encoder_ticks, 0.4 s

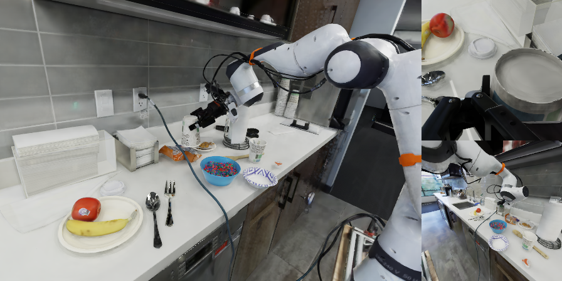R joints -4 30 -14 -93 78 111 62, 747 3 224, 41 78 -47, 88 -47 -2, 67. Camera 189 635 535, 52 -75 -40, -79 -60 11
2003,2394,1892,985,2934,3314,2755,67

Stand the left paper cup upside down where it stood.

1998,2476,1912,1007,2986,3343,2682,66
